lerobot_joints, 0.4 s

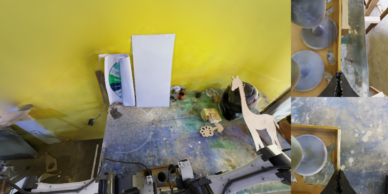R joints 102 78 43 -59 28 95, 40 -113 77, 46 4 -89, 11 -99 1, 3. L joints -85 50 21 -24 4 3, 7 69 75, -2 -60 -80, -100 0 3, 3. Camera -59 71 810, 68 -5 -73, -9 -100 -2
{"right_j1.pos": 101.6, "right_j2.pos": 77.7, "right_j3.pos": 43.2, "right_j4.pos": -58.6, "right_j5.pos": 27.5, "right_j6.pos": 95.3, "right_grip.pos": 3, "left_j1.pos": -84.7, "left_j2.pos": 50.3, "left_j3.pos": 21.3, "left_j4.pos": -23.7, "left_j5.pos": 4.0, "left_j6.pos": 2.6, "left_grip.pos": 3}

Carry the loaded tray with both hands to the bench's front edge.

{"right_j1.pos": 102.7, "right_j2.pos": 77.4, "right_j3.pos": 41.1, "right_j4.pos": -57.2, "right_j5.pos": 29.3, "right_j6.pos": 97.4, "right_grip.pos": 0, "left_j1.pos": -84.5, "left_j2.pos": 49.7, "left_j3.pos": 19.9, "left_j4.pos": -20.7, "left_j5.pos": 2.8, "left_j6.pos": 3.0, "left_grip.pos": 0}
